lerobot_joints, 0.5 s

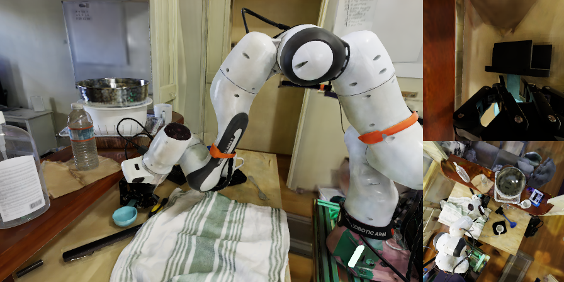R joints 24 35 -16 -116 -45 183 -47, 683 162 24, 53 0 -84, -82 -26 -52, 31. Camera 226 639 507, 33 -87 -37, -93 -37 5
{"j1.pos": 23.8, "j2.pos": 34.6, "j3.pos": -15.7, "j4.pos": -115.9, "j5.pos": -45.0, "j6.pos": 183.0, "j7.pos": -46.6, "grip.pos": 35}

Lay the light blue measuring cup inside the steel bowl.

{"j1.pos": 24.5, "j2.pos": 34.1, "j3.pos": -16.4, "j4.pos": -116.4, "j5.pos": -45.1, "j6.pos": 182.5, "j7.pos": -47.0, "grip.pos": 0}
